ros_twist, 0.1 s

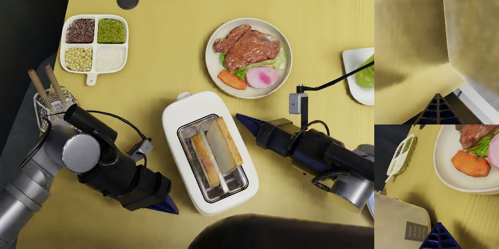R 397 -49 40, 52 78 -37, 37 -58 -72, 0. L 174 75 43, -25 -68 -69, 28 -73 62, 0. Camera 141 47 900, 25 2 -97, 10 -100 0

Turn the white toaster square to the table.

right_twist: {linear: {x: -0.002, y: -0.005, z: 0.000}, angular: {x: 0.00, y: 0.00, z: 0.00}}
right_gripper: {position: 0.000}
left_twist: {linear: {x: -0.001, y: 0.005, z: 0.002}, angular: {x: 0.00, y: -0.03, z: 0.00}}
left_gripper: {position: 0.000}
